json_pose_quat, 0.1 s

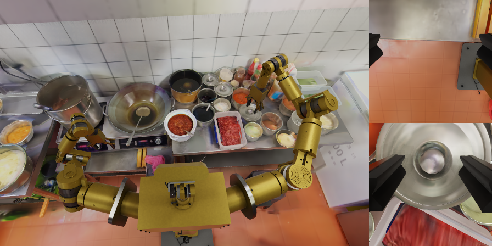R 530 -468 387, 6 -8 -99, -86 -50 -1, 56. L 359 483 276, 2 -1 -100, 3 -100 1, 91. Camera -181 -10 1428, 52 -1 -85, -5 -100 -2
{"right": {"position": [0.530, -0.468, 0.387], "rotation": [0.021, 0.865, -0.499, 0.048], "gripper": 0.056}, "left": {"position": [0.359, 0.483, 0.276], "rotation": [0.004, 1.000, 0.013, 0.010], "gripper": 0.091}}

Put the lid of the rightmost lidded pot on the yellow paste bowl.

{"right": {"position": [0.530, -0.468, 0.383], "rotation": [0.013, 0.864, -0.502, 0.033], "gripper": 0.045}, "left": {"rotation": [0.005, 1.000, 0.013, 0.010]}}
